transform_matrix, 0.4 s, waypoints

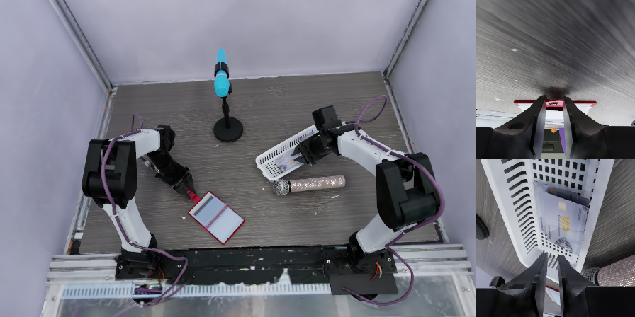R 326 -156 71, 39 25 -89, -76 -46 -46, 10. L 232 206 14, -22 -25 -94, 75 -67 0, 19. Camera -196 -2 953, 51 4 -86, -1 -100 -5
right matrix: 0.519 -0.762 0.387 0.326 -0.855 -0.457 0.246 -0.156 -0.011 -0.458 -0.889 0.071; gripper: 0.010
left matrix: 0.628 0.746 -0.223 0.232 0.704 -0.666 -0.247 0.206 -0.332 -0.002 -0.943 0.014; gripper: 0.019

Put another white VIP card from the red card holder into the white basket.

right matrix: 0.519 -0.751 0.408 0.332 -0.855 -0.452 0.255 -0.154 -0.007 -0.481 -0.877 0.069; gripper: 0.007
left matrix: 0.625 0.745 -0.233 0.229 0.703 -0.667 -0.247 0.206 -0.340 -0.009 -0.941 0.015; gripper: 0.000
